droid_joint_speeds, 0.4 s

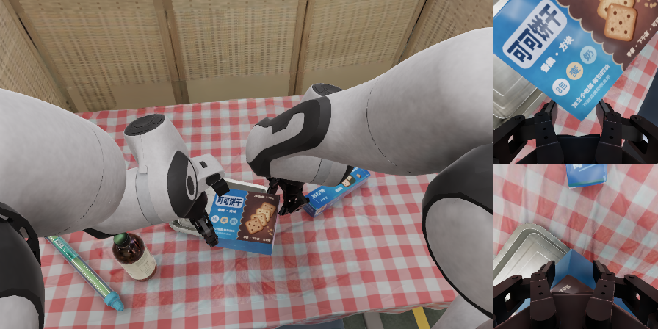R joints 48 4 -32 -147 29 146 13, 415 -105 111, -8 22 -97, -92 -38 -1, 47. L joints -40 -1 17 -153 -27 145 21, 352 69 109, -16 -22 -96, -88 -40 24, 48. Camera 13 18 837, 58 -7 -81, -11 -99 1

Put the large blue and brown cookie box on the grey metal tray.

[-0.05, 0.33, 0.08, 0.38, 0.18, -0.12, -0.01, 0.45, 0.14, 0.28, 0.06, 0.31, -0.03, -0.13, 0.25, 0.44]
